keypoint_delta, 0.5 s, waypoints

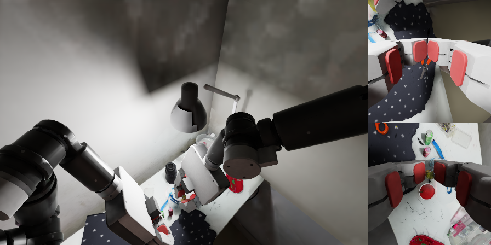R -1 664 242, -30 95 -2, -44 -12 89, 16. L -39 592 105, 38 91 -16, 37 -31 -87, 7. Base. Camera 757, 1 72 69, 100 -1 0

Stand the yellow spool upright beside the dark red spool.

R495512498501501496497500504 L499501500500501503503498495 B500500500
